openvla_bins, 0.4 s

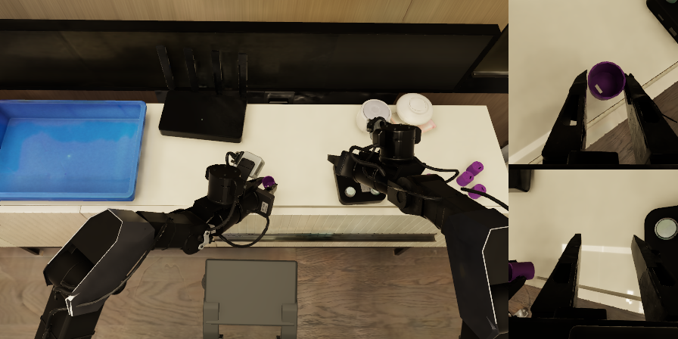R 186 -20 849, -40 -24 88, 87 20 45, 37. L 29 32 851, 55 -32 77, 82 39 -42, 25. Camera 854, 2 -44 -90

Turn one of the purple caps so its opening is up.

139 125 133 144 153 83 91 126 139 149 135 99 163 48
